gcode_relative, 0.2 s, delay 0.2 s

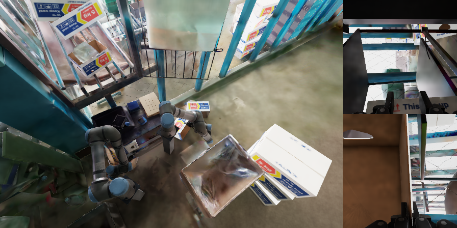R -24 -640 234, 93 33 -14, 15 0 99, 7. L 212 9 414, -7 -99 -8, 0 8 -100, 36. Camera -371 214 2070, 27 -41 -87, -84 -54 0

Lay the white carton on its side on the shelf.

T1 G91 G1 X8.3 Y-0.5 Z-0.1 A-0.2 B-1.3 C-1.3 S6.4
T2 G91 G1 X0.0 Y0.0 Z0.0 A0.0 B0.0 C0.0 S36.3
